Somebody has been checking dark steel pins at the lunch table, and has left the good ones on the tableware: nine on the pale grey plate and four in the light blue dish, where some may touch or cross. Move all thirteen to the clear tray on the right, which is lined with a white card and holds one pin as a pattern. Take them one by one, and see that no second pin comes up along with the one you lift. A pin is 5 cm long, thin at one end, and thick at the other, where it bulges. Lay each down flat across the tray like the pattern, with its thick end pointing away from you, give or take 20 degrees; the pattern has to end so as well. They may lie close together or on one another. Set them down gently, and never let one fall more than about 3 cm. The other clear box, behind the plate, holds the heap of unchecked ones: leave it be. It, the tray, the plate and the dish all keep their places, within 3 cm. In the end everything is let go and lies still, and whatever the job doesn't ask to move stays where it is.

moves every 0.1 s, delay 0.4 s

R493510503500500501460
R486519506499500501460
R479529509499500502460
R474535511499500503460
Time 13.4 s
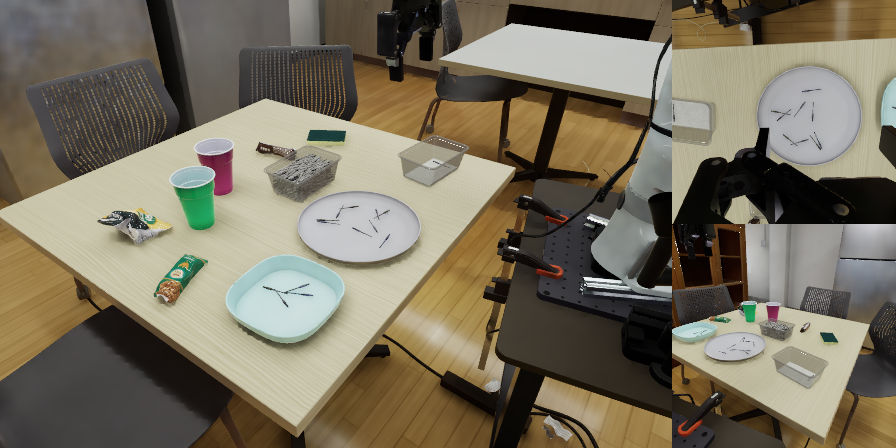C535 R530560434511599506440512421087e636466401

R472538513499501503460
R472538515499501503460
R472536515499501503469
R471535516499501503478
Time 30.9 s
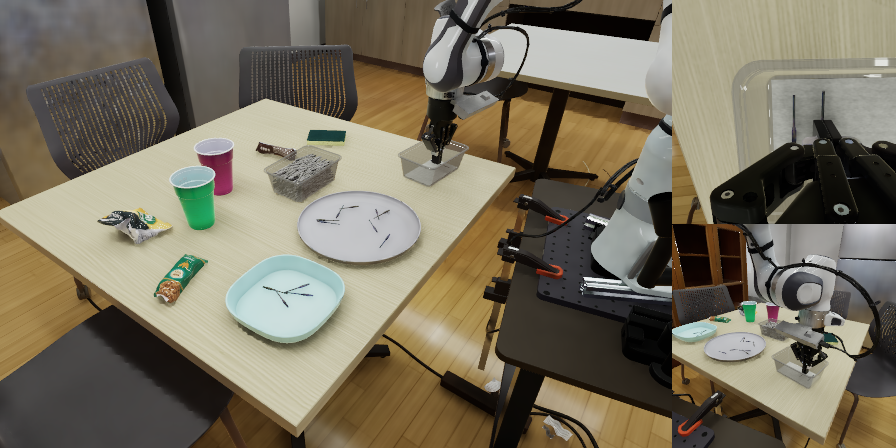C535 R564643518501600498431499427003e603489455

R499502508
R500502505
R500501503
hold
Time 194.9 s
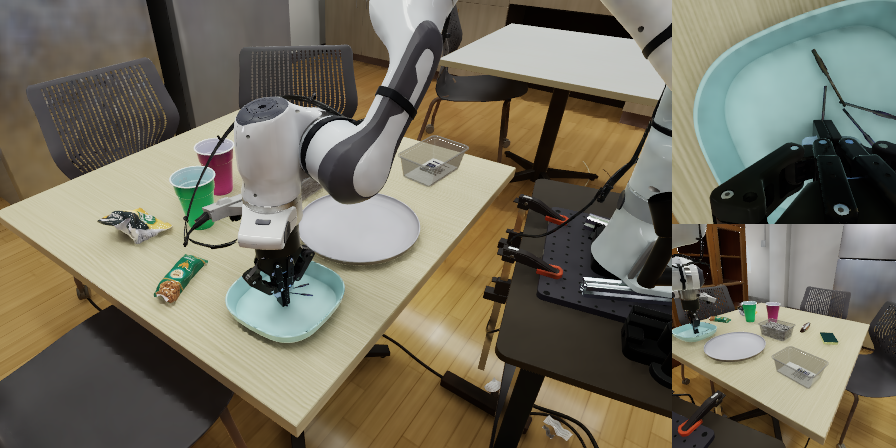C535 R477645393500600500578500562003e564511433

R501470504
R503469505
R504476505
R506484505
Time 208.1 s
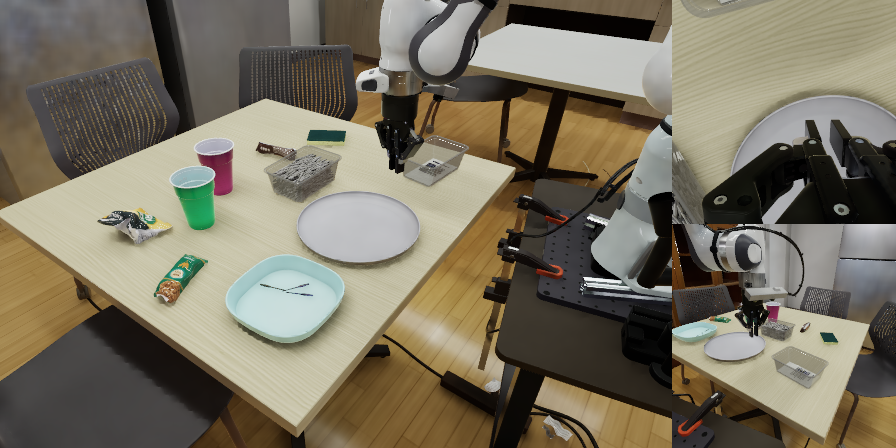C535 R531623470502600500562498421016e606476436

R475505465499471502500
R475505466498471502500
R473505466498471502500
R472505467498470502500
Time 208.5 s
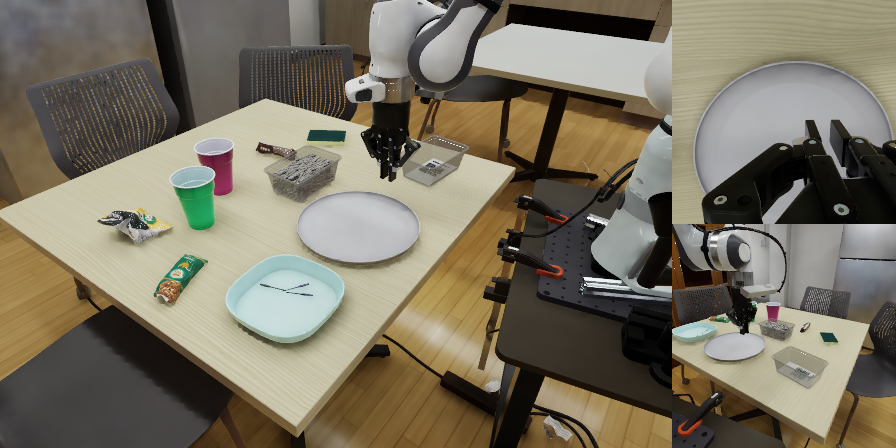C535 R527623462502600501579499439016e604476434

R471504467498470502500
R471505466497470502500
R471504466497471501500
R471504466497471501500
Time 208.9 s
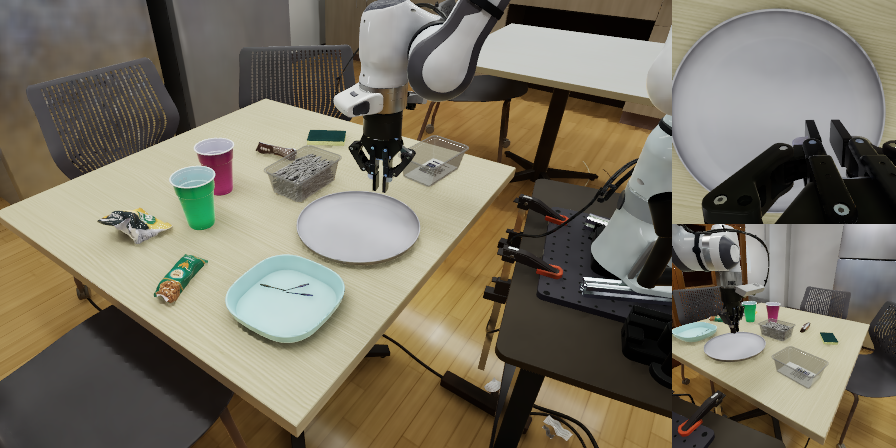C535 R522624451502600502593499464016e602477434

R471504466498471501500
R471505466498470500500
R472505465498470500500
R472505465497470500500
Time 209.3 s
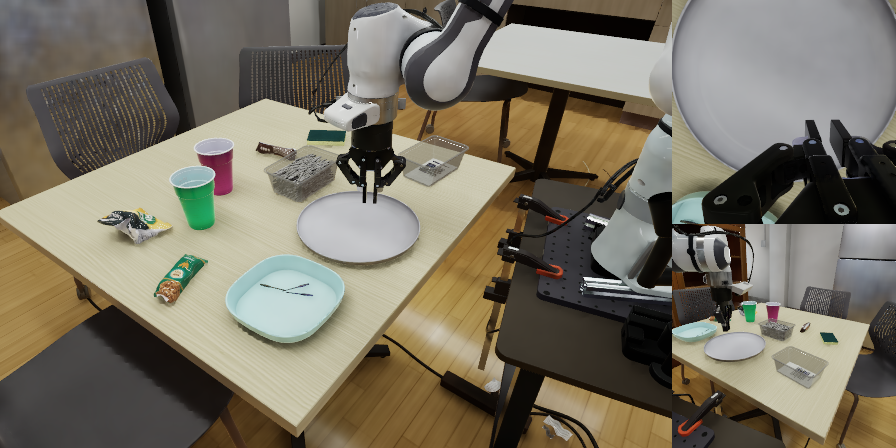C535 R516624442501600502600499492016e599478434

R472504465497471500500
R472504465497471500500
R471504465497471500500
R471505464497471499500
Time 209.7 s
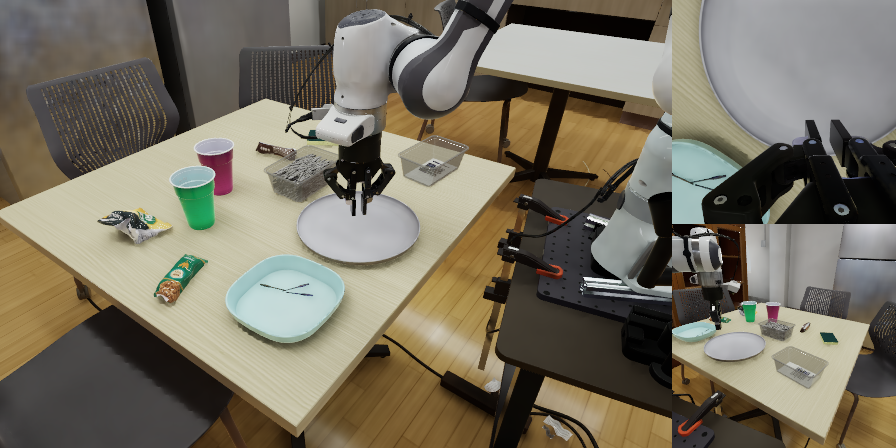C535 R509625431500600502597499524016e594481434

R471505464497471499500
R471505463497470499500
R471505463497470500500
R472506463497471500500
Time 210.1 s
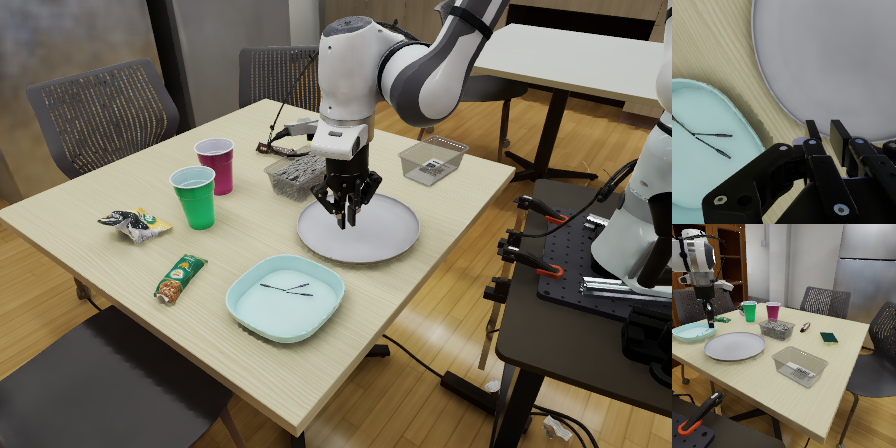C535 R504626422500600502588499547016e591483435

R472508463497471500500
R473511463497471499500
R474517465497471499500
R475522468497471499500
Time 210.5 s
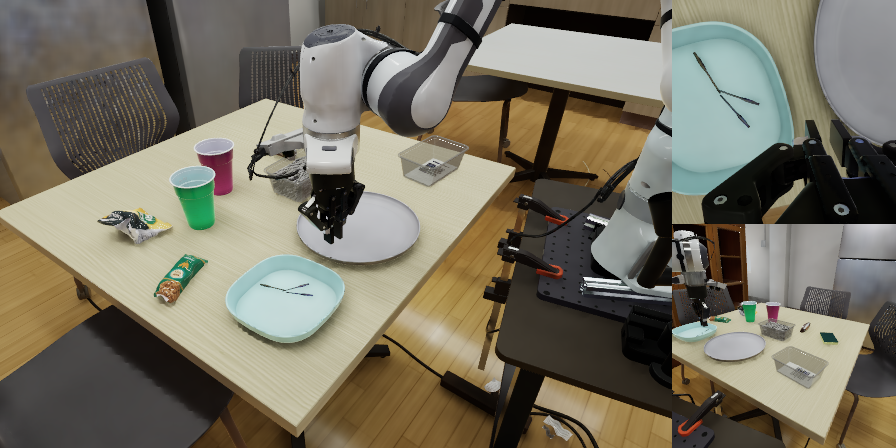C535 R498626413500600502571498570016e585487435

R479528474497472499500
R483531481496475499500
R487527488497481499500
R489524493497486499500
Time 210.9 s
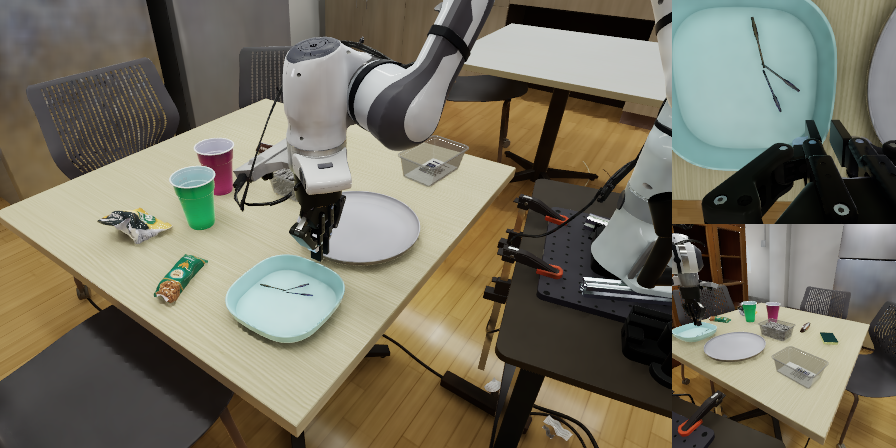C535 R492629403499600503549498587016e580492435

R490521495497489500500
R491518496497491500500
R492513495498493500500
R492512494497495500500
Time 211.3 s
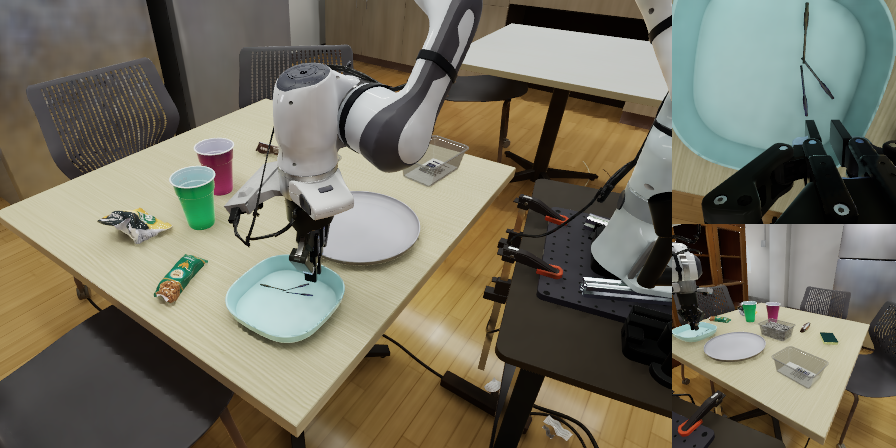C535 R490636399500600502528498596016e574499437

R492511494498496501500
R492512494498497501500
R492510494497497501500
R492510494497498501500
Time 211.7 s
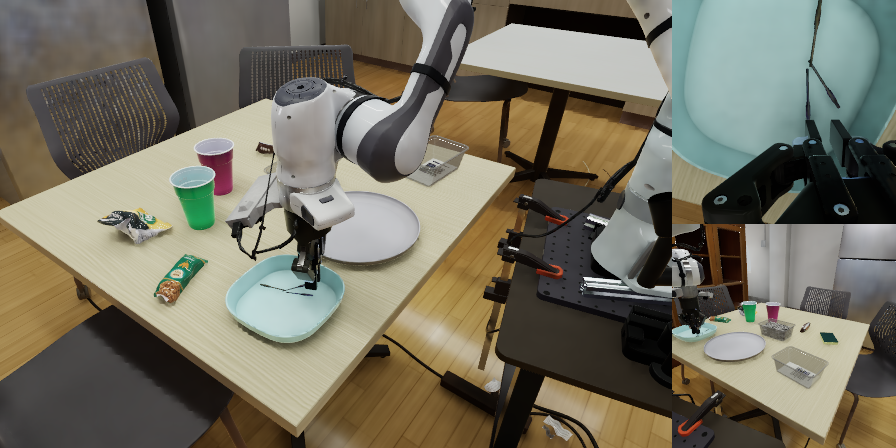C535 R489641399501600502522498598016e572502438

R491510494497498501500
R491508494497498501500
R492506493497498502500
R492505493497498502500
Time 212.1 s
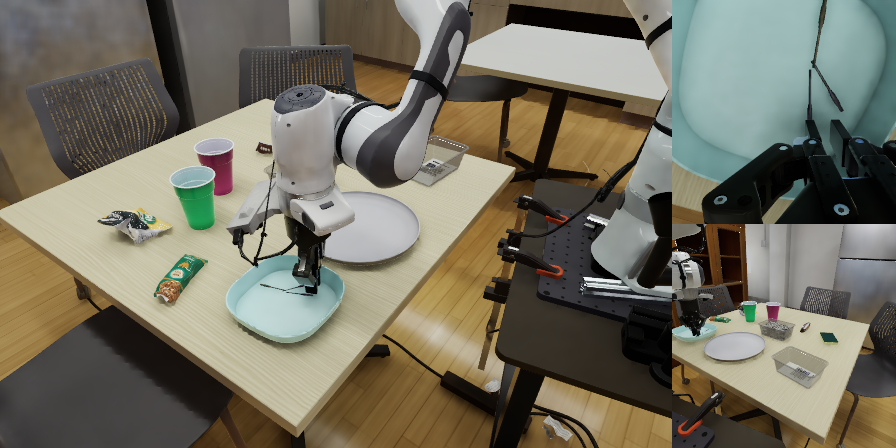C535 R489643399501600502520497598016e571504438

R492504493497498502500
R492503493497499502500
R492503493497499502500
R493503494497499501500
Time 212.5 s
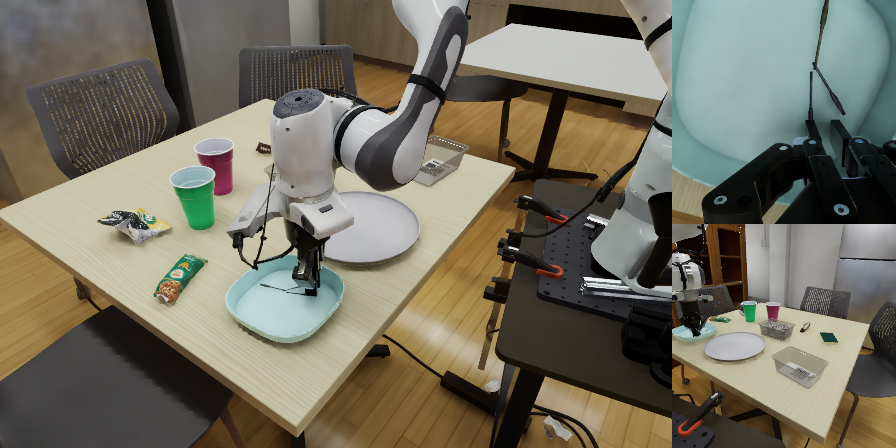C535 R489644399502600503519497598016e570505438

R496503496
R498502498
hold
hold
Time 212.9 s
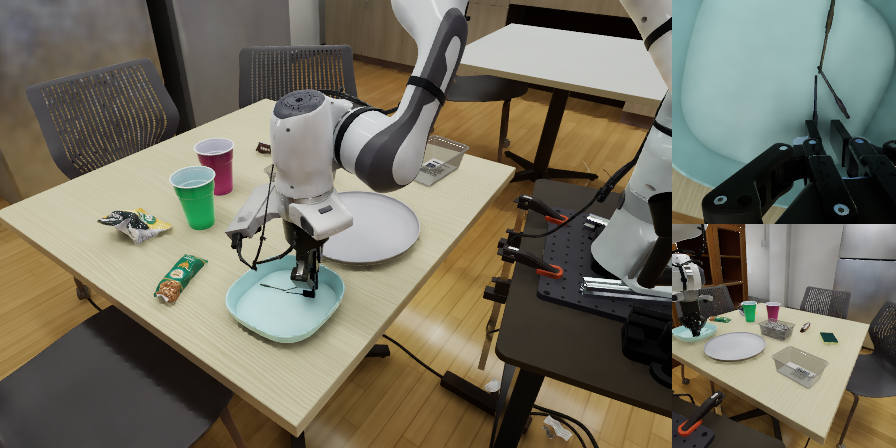C535 R488645398500600501519499598016e570505438

hold
R501498499
R501498499
R501498500
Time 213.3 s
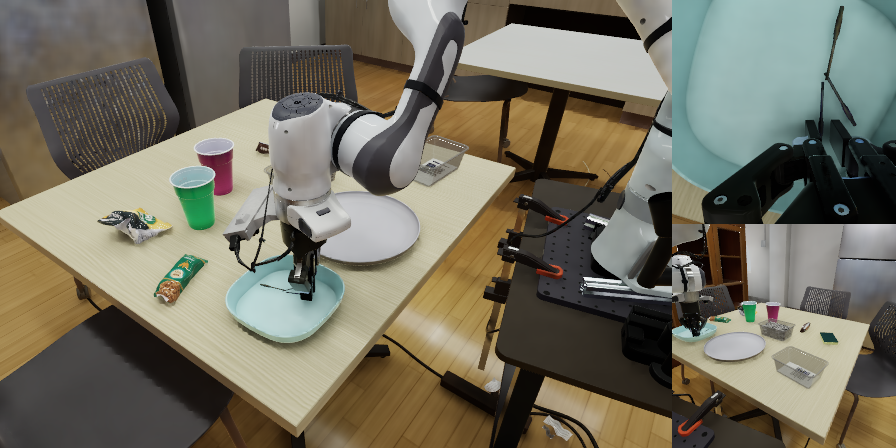C535 R487646398500600500518500598016e569507438

hold
hold
hold
hold
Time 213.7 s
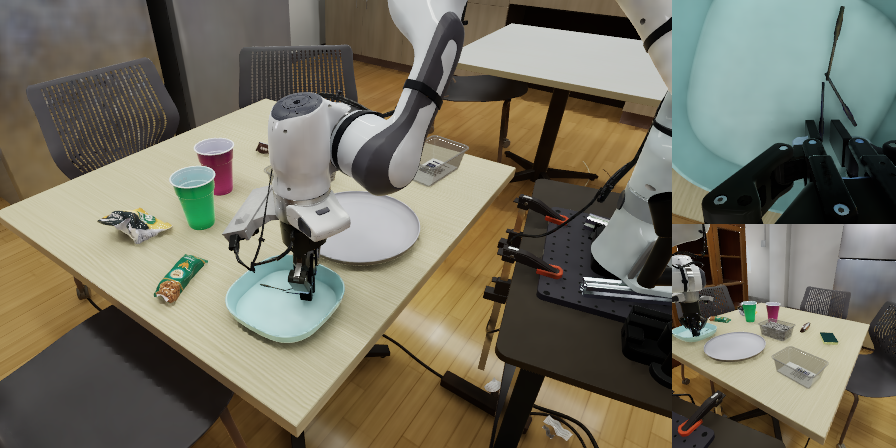C535 R487646398500600500518500598016e569507438

R501499500
R501500500
R501500500500500500484
R501500500500500500484
R501500500500500500487
hold
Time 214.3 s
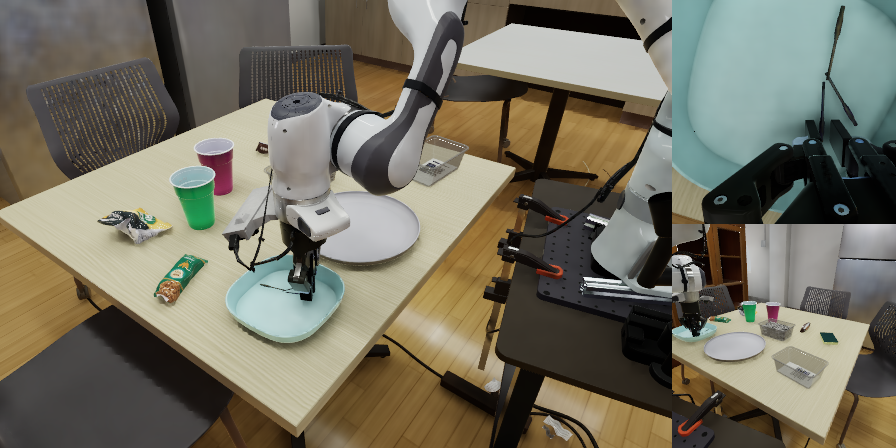C535 R487646398500600499519501598016e569507438

hold
hold
hold
hold
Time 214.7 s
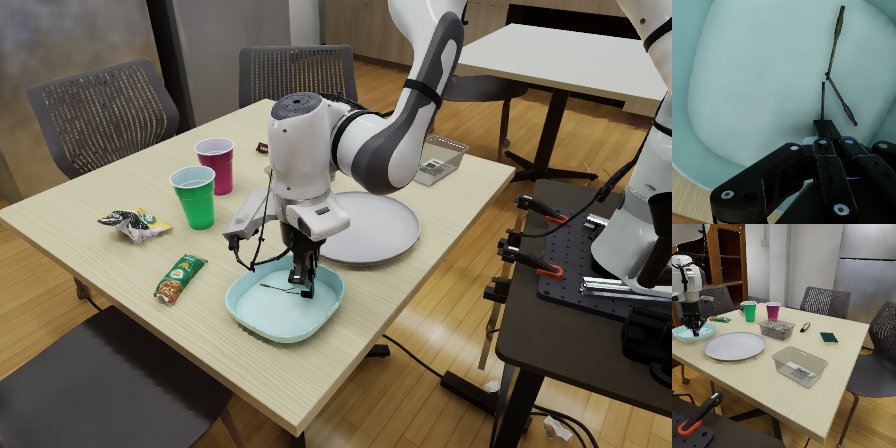C535 R487645398500600499519501598003e569506438

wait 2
R501494500
R501488500
R501480500
R501474501
R504471502
R506471504
R508479504
R509487504
R509493504
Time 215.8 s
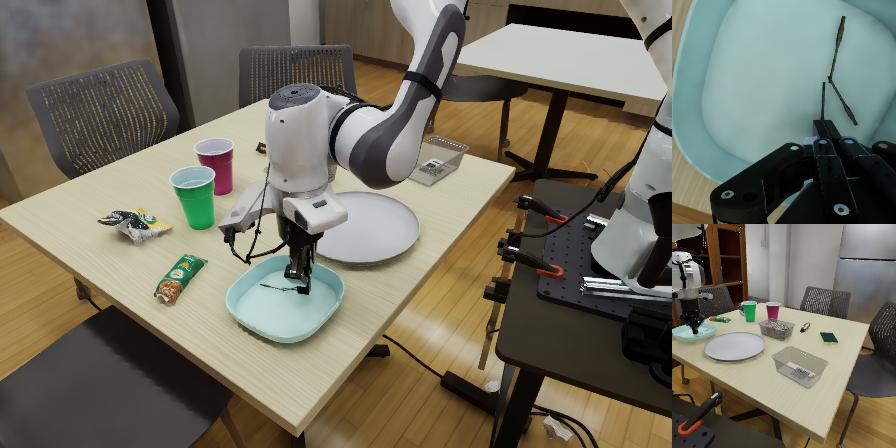C535 R485640396499600498519502598003e571504438

R509497503
R507498503
R507497503
R505497502
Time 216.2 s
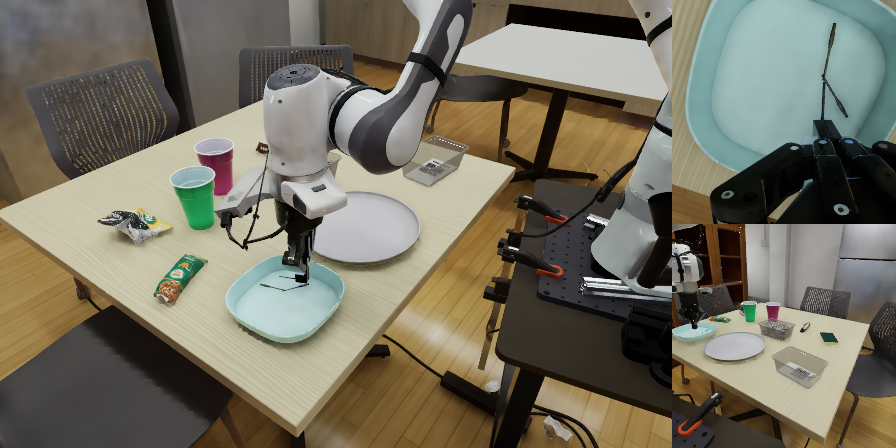C535 R485636397498600499519502598003e573501438

R503497502
R502498501
hold
hold
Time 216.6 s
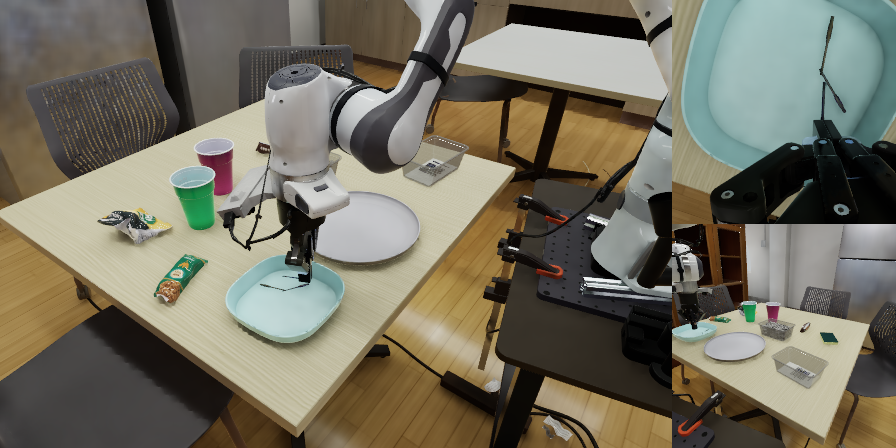C535 R487636397500600499519501598003e573501438

hold
hold
hold
R505499510500507500497
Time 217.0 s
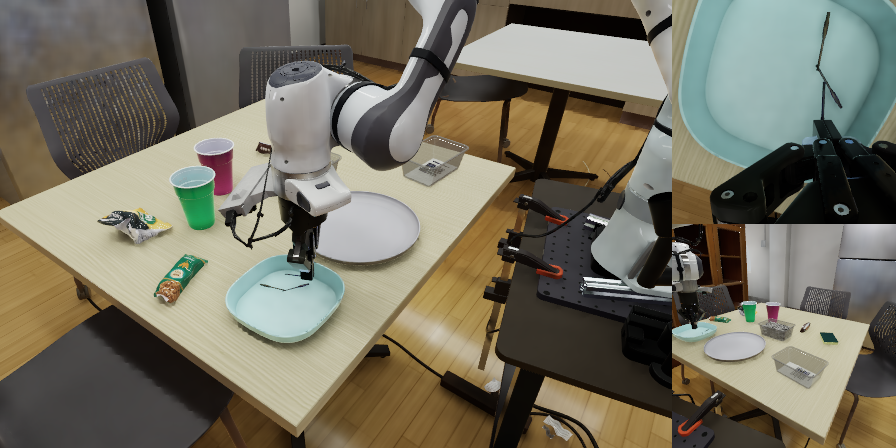C535 R487635398500600499519500598003e574500438

R511498520500515500497
R516497528501522500497
R518496532501527501497
R518495532501529502497
R518495531501530502497
R518495531501530503497
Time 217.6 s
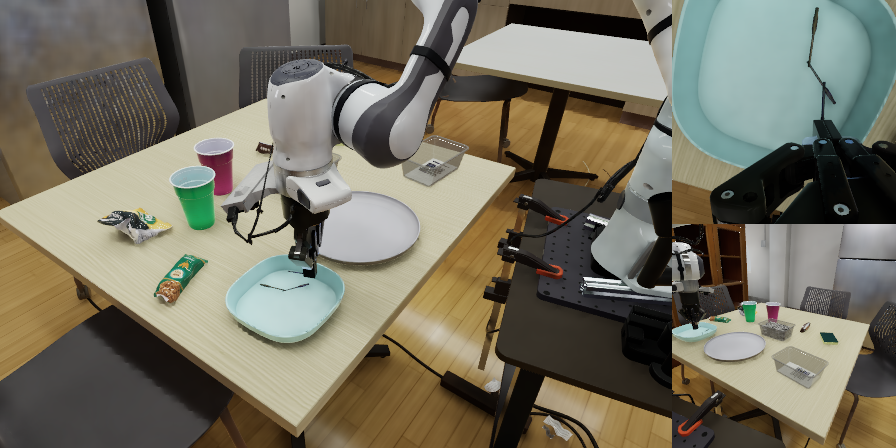C535 R490635401502600499528500596003e576498439

R517494531501530503497
R517494531501530503497
R517494530501530503497
R517494530501530503497
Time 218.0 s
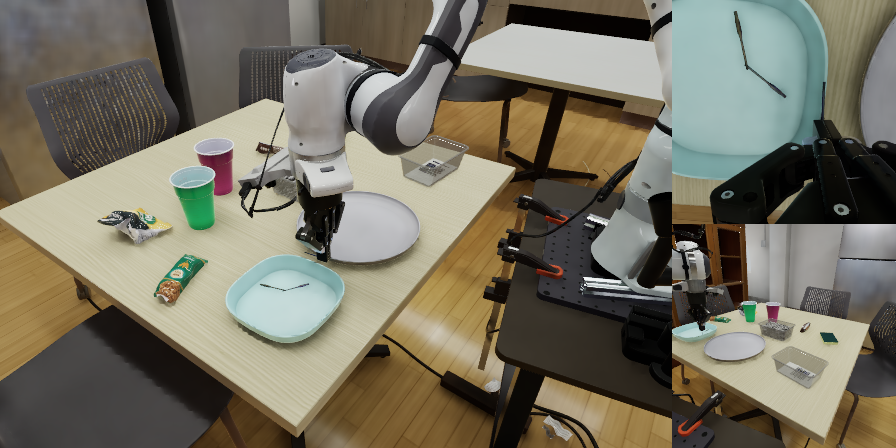C535 R495634410503600499550499586003e580495440

R517494530501530503497
R516494530501530503497
R516494530501530503497
R516494530501530503497
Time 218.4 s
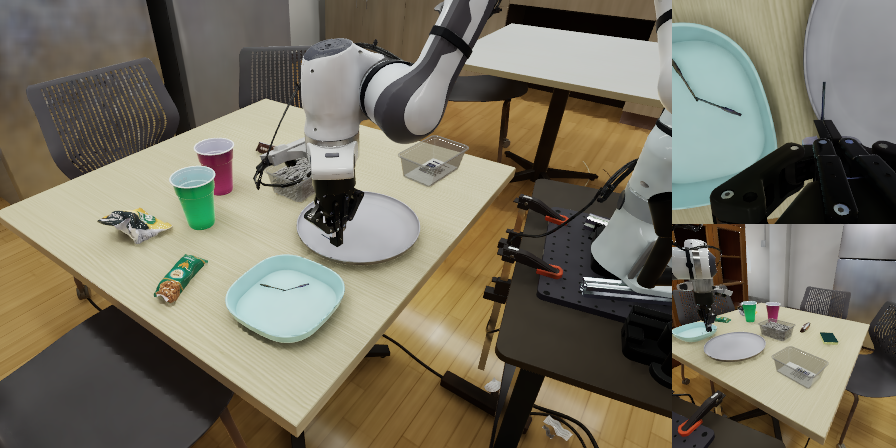C535 R501632421503600500575498566003e586490440

R515494530501530503497
R515494530501530503497
R515494530501530503497
R515494530501530503497
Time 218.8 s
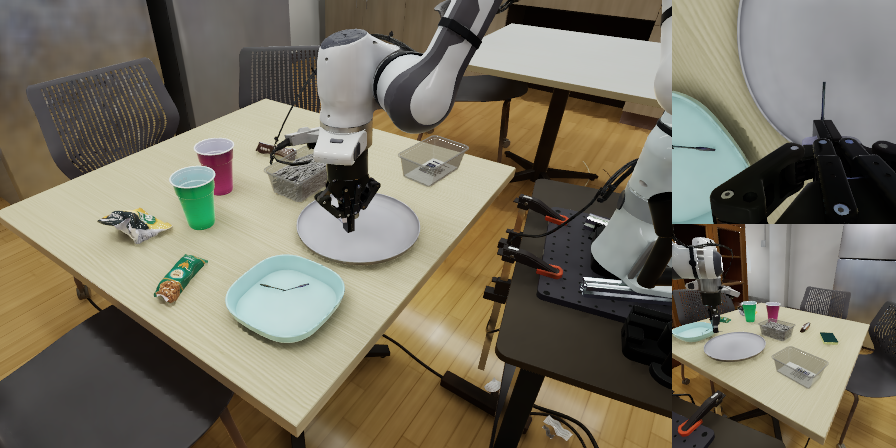C535 R507631430503600499591498541003e590486440

R515494530501530503497
R514494530502530503497
R514494531502530503497
R514494531502530503497
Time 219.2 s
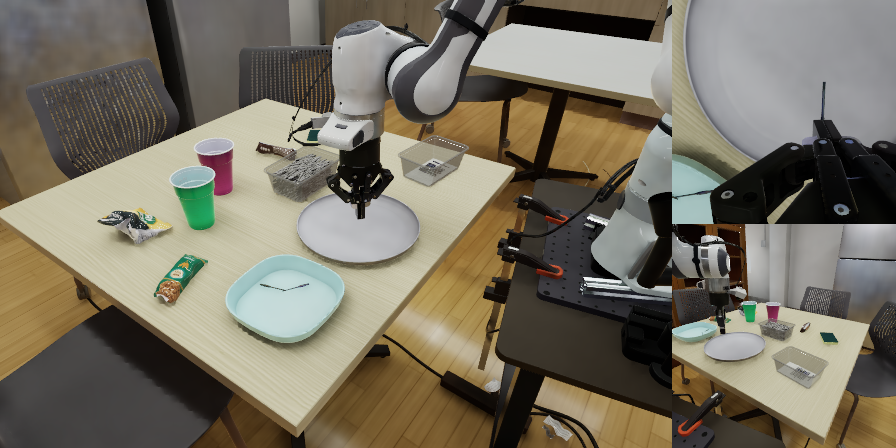C535 R513630440503600499599497513003e594483439

R514494531501530503497
R514494531501530503497
R514494531502530503497
R513495531502530503497
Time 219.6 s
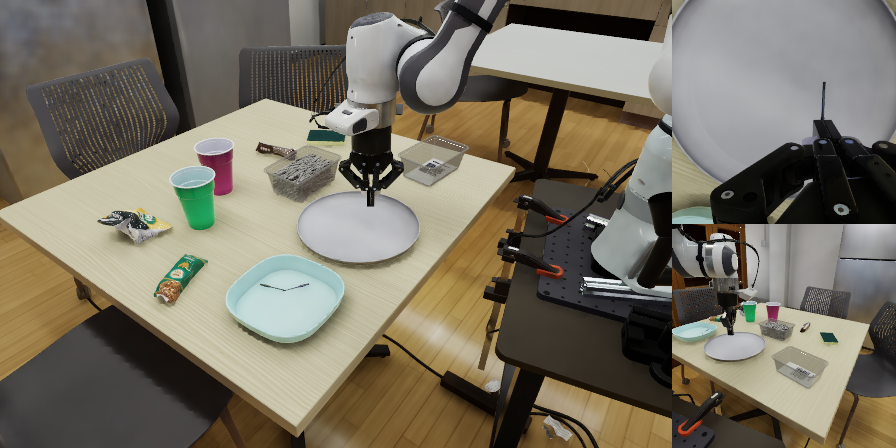C535 R519629449503600499599497484003e598481438

R513495530502530502497
R513495530502530502497
R513494531502529502497
R513494532502529502497
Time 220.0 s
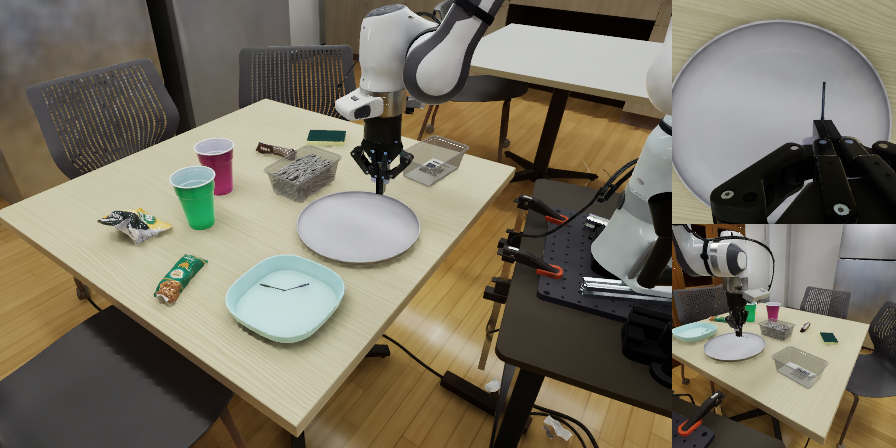C535 R524627458502600499591497459003e601479438

R514494532502530502497
R514495532502530502497
R514495532502530502497
R514495532502529502497
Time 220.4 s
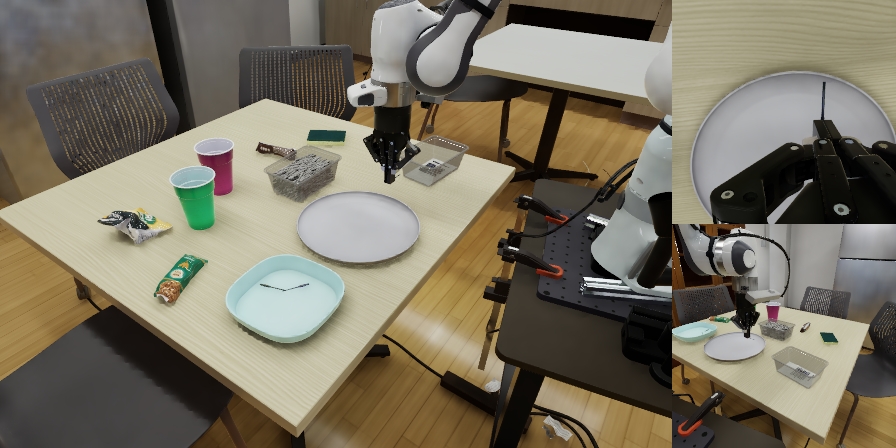C535 R530626468502600499573497432003e604478438

R514495532502529502497
R514495533502529501497
R514495533502530501497
R513495534502530501497
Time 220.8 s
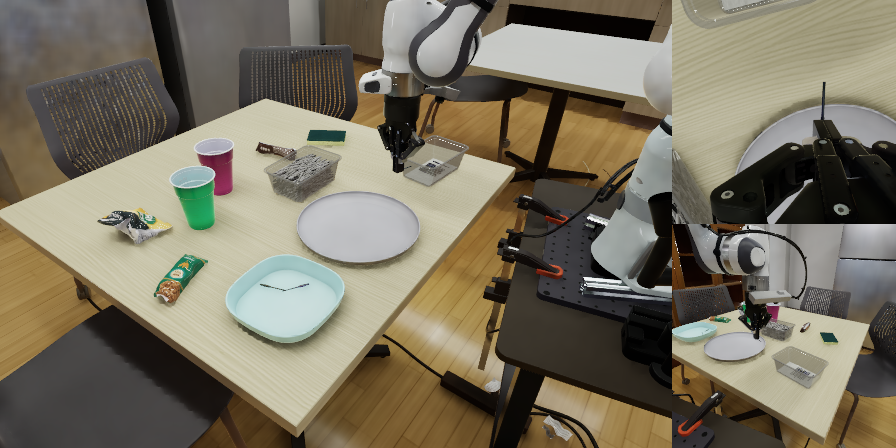C535 R535625477501600498550498414003e606477438

R512495534502530501497
R511495535502530501497
R511495536501529501497
R512495536501529500497
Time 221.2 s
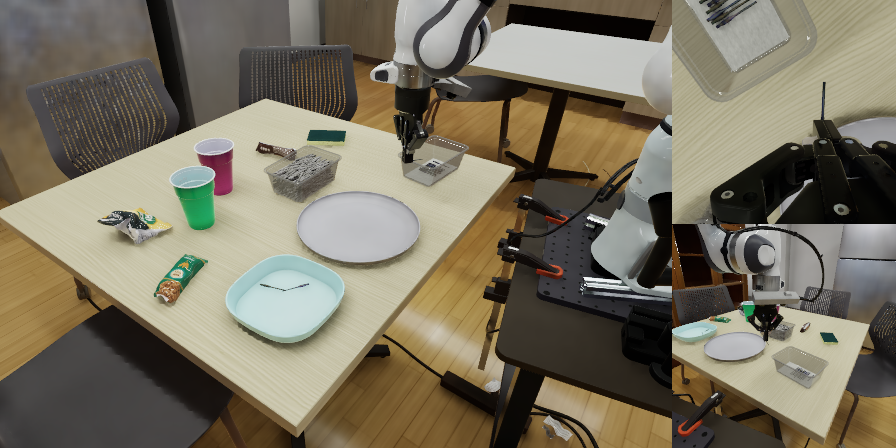C535 R541624485501600499527498404003e608476438

R512496537501529500497
R513499536501530499497
R513501536500530499497
R511510533500530499497
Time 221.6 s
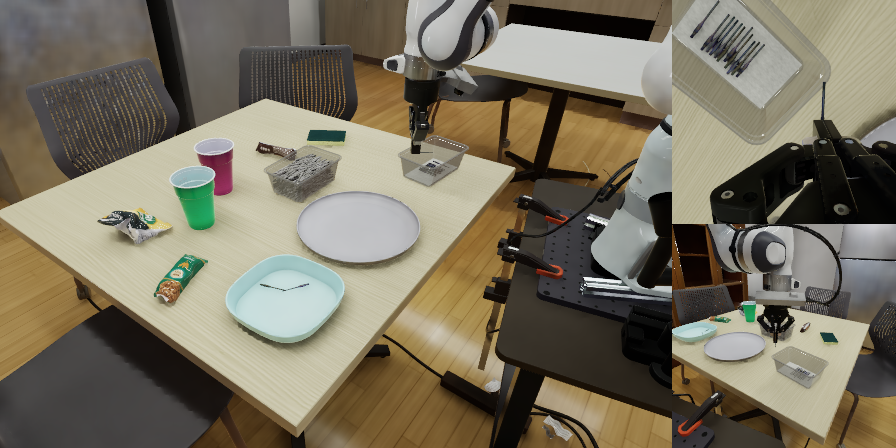C535 R546622494500600499498499400003e609476439

R509518532500529500497
R505530526499529499497
R501538522500529500497
R495543517501525500497
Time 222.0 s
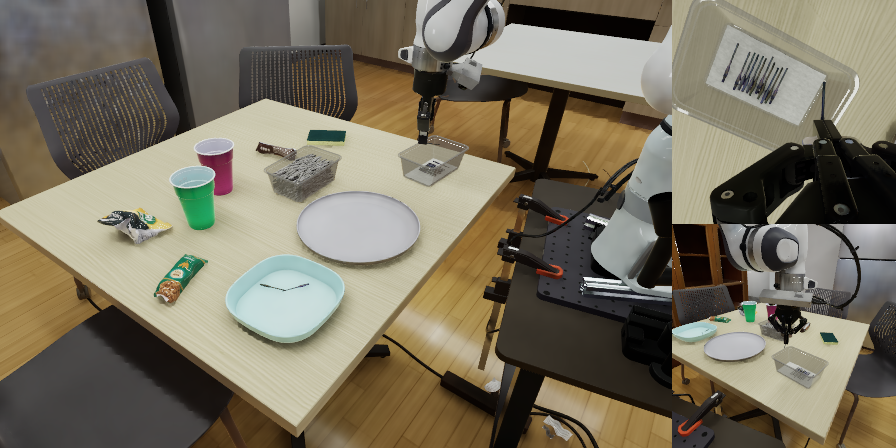C535 R552621503500600500469500405003e610477440

R492543513501520500497
R490535511501514500497
R490530511501509500497
R490525511502505500497
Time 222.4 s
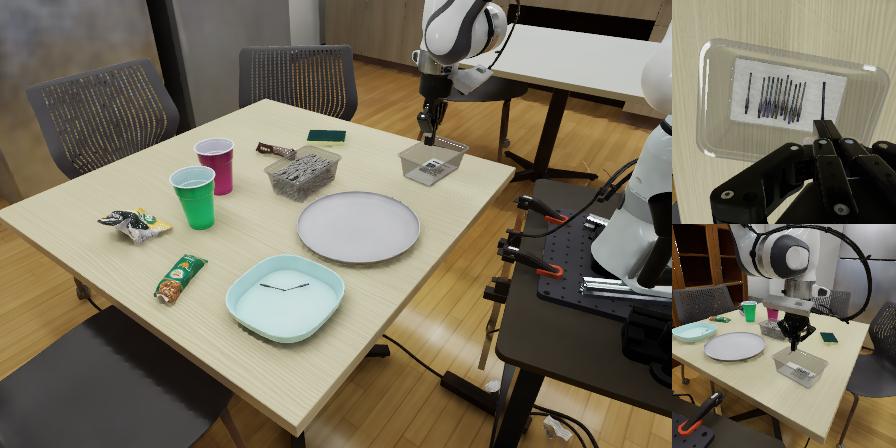C535 R556626509500600499443499417003e609479445

R491522511502503500497
R492519510502502500497
R492517510
R493517510
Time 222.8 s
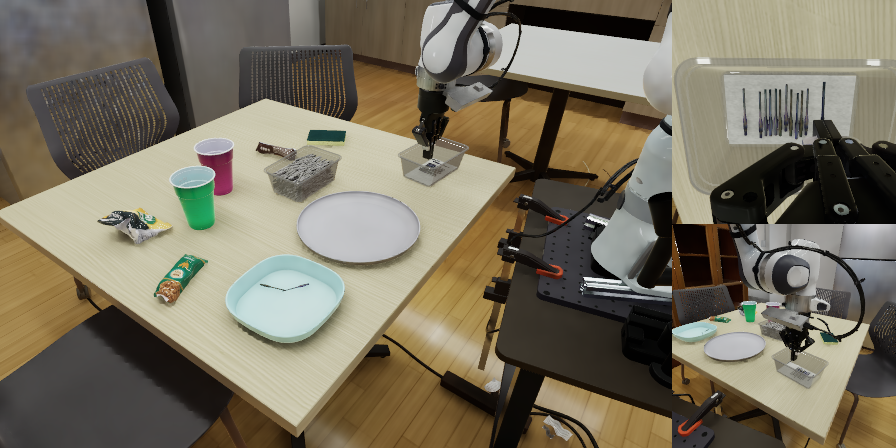C535 R556635509500600498433499426003e605484450

R493517510
R493517509
R493517509
R493516509
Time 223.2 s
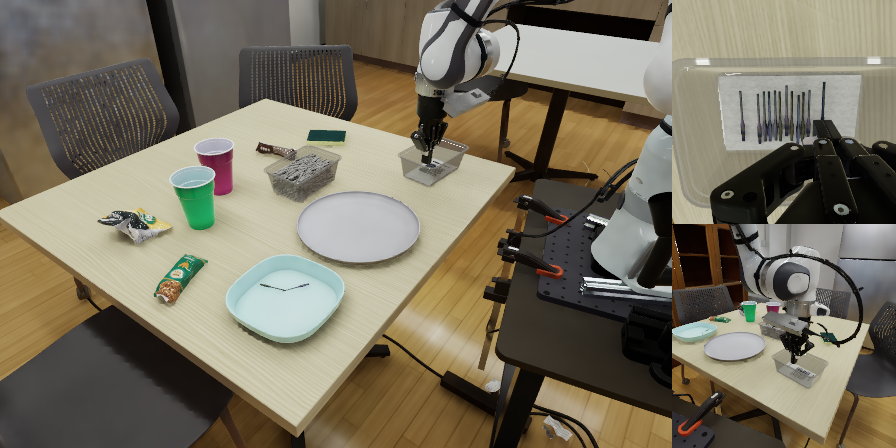C535 R556638509500600498432499427003e604486452

R493514509
R493512509
R493510509
R493509509
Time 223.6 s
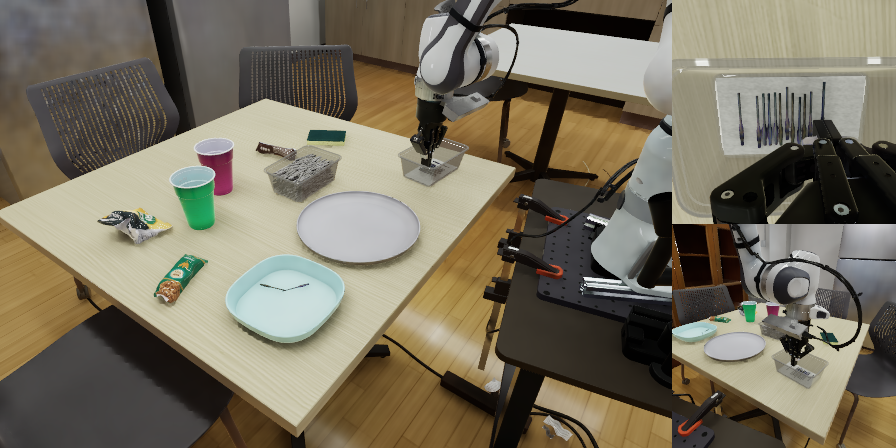C535 R556641509500600498432498427003e603487453

R494508508
R497506506
R499504504
R501501502
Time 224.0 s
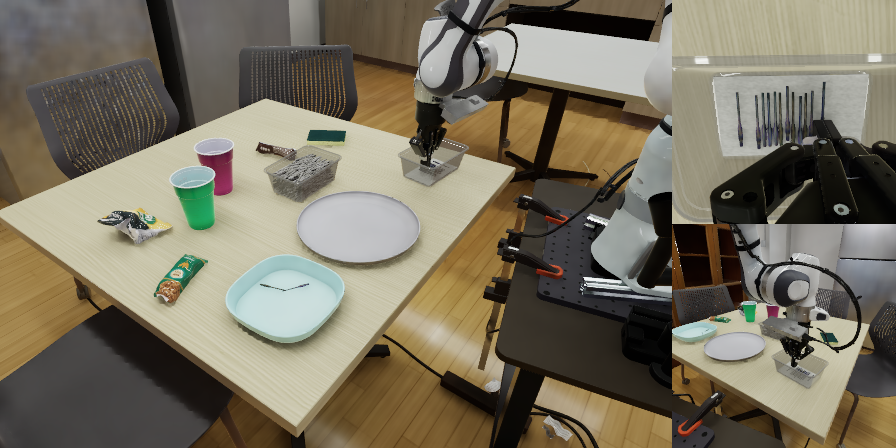C535 R555642510500600498431499427003e602489454

hold
R501498499
R501498499
R501498499
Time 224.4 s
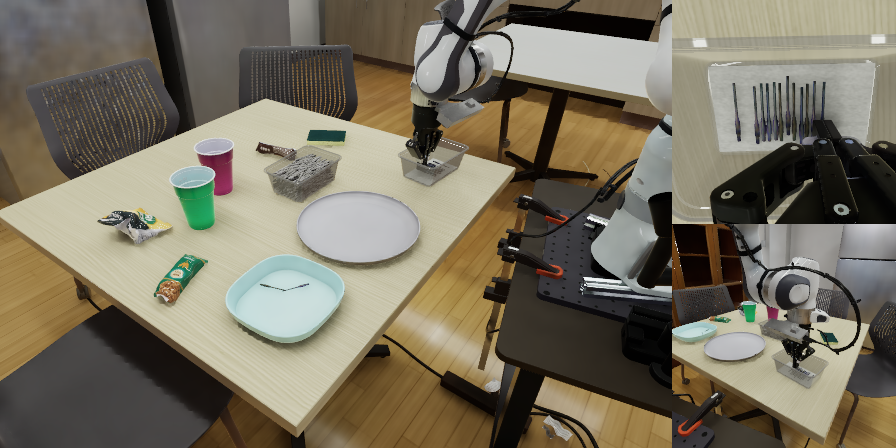C535 R554644512500600499431500427003e601490455

R501498499
R501498499
R501498499
R501498499
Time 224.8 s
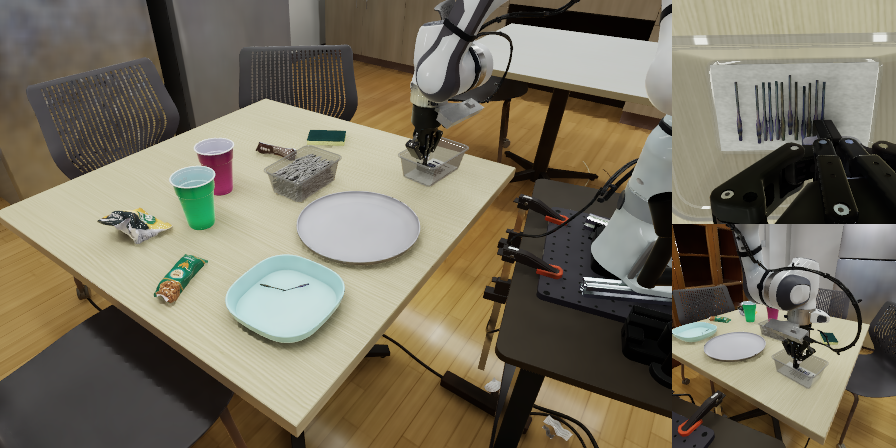C535 R554644512501600500431500427003e601490455

R501498499
R501498499500500500514
R501498499500500500507
R501498499500500500506
R501498498
R502499498
R502500497
R502500498
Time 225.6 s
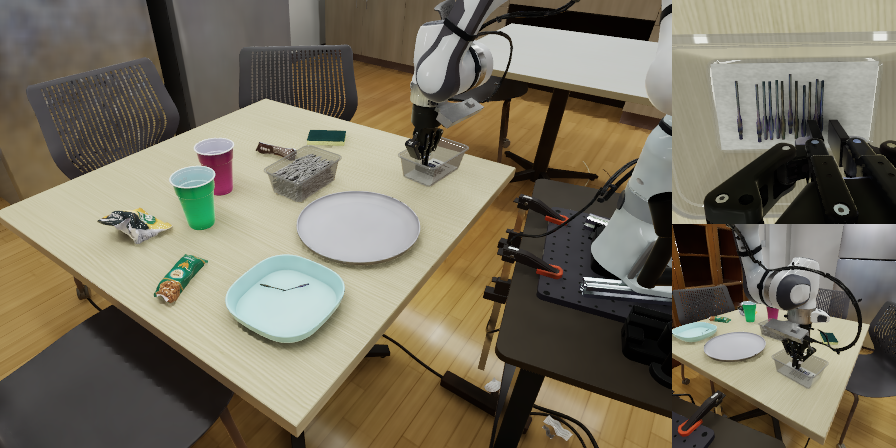C535 R554644512500600500431500427010e601490455

hold
hold
hold
hold
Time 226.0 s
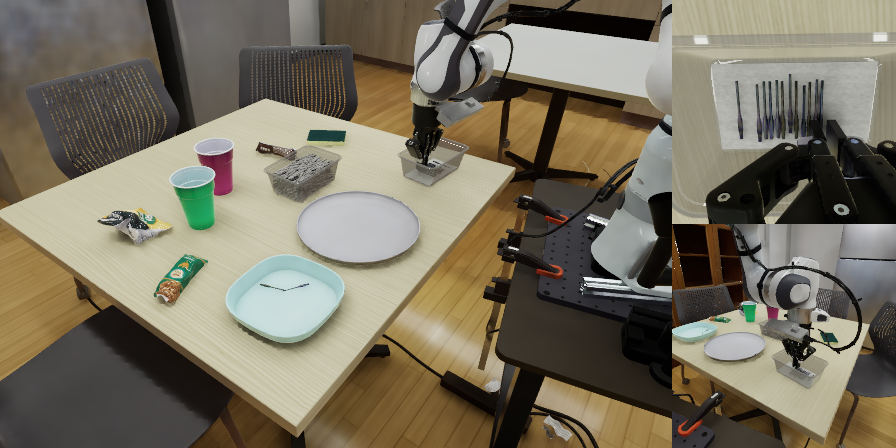C535 R554644512500600500431500427010e601490455

R500487500
R500474500
R500460499
R500452497499498500500
R496449490
R493451483498496500500
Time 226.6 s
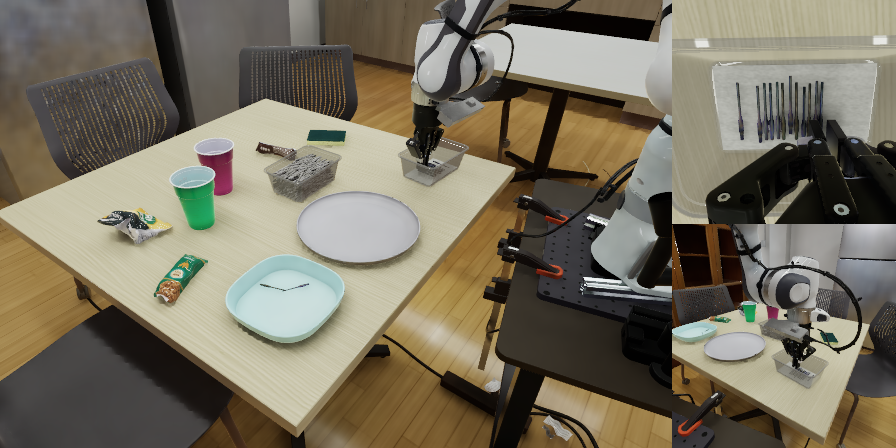C535 R554643512500600500431500427010e601489454

R485461473498496500506
R479471465498495500506
R474484459498496500500
R471494456498496500500
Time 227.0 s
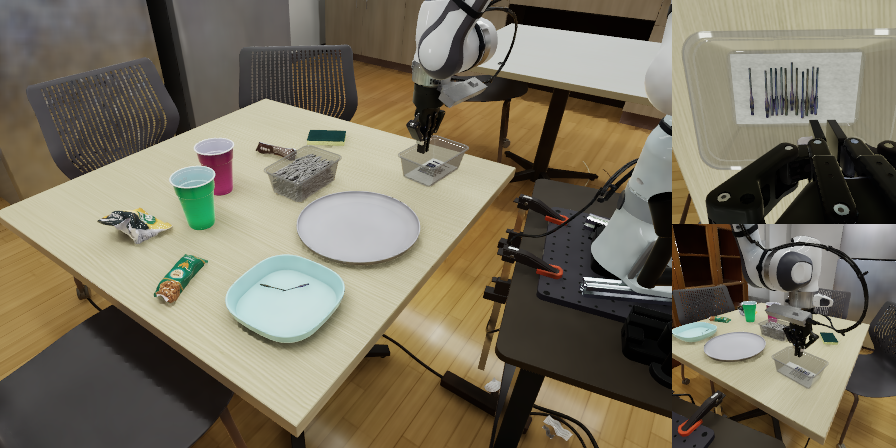C535 R553628513501600502432502427010e606482447

R469500456497497500500
R469502457498497500500
R469502460498497500500
R469502460499497500500
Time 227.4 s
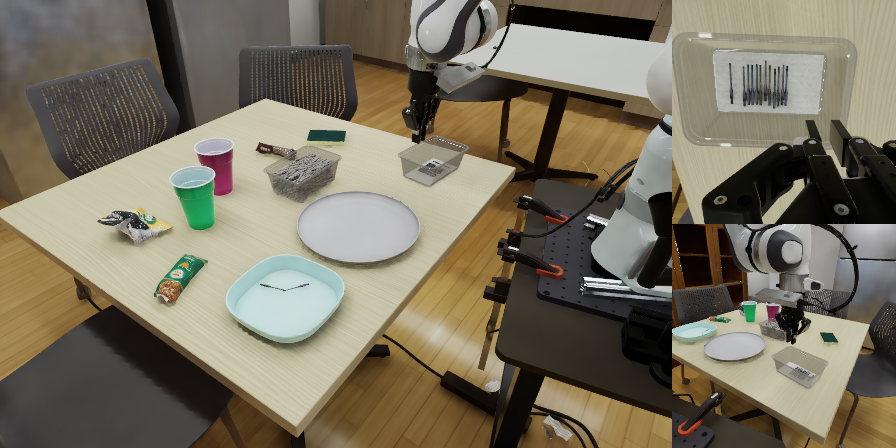C535 R548621505500600502436502424016e607478441

R468502461499497500500
R468502462500497500500
R468502462500497501500
R468503462500497501500
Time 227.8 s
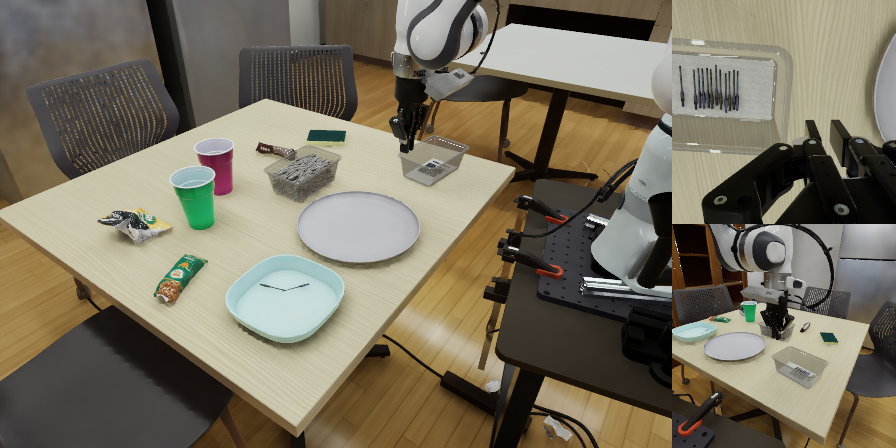C535 R538622491501600500439501421016e605477437

R467503462500497501500
R467504463500496501500
R466505463500496501500
R465506463500496501500
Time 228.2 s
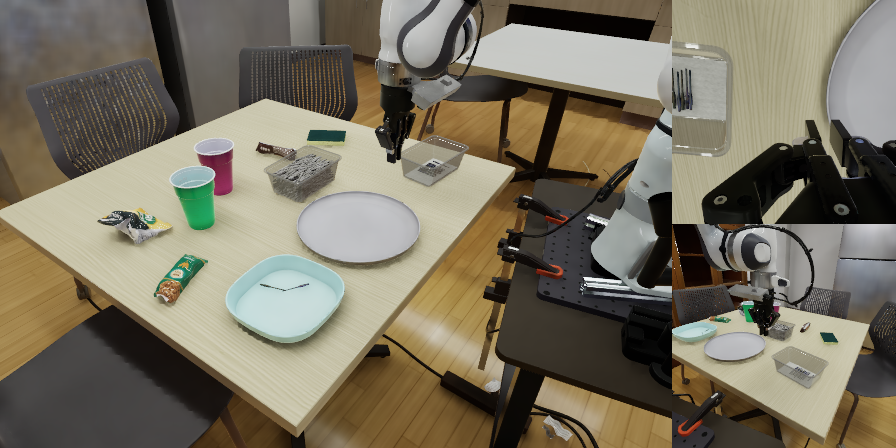C535 R531622481501600500441501419016e602477434

R463508464499497501500
R462509464499497501500
R460509465499497500500
R459510465499497500500
